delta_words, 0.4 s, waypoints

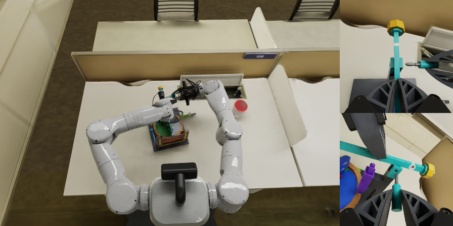R 35 1078 720, -89 45 5, -20 -50 84, 13. L -23 1066 669, -2 76 65, 96 -15 21, 8. Camera 1272, 1 87 48, 100 -1 0

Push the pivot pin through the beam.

R right 0 close 13 L down 5 away 1 tipnear 2 ccw 1 tipleft 7 close 8
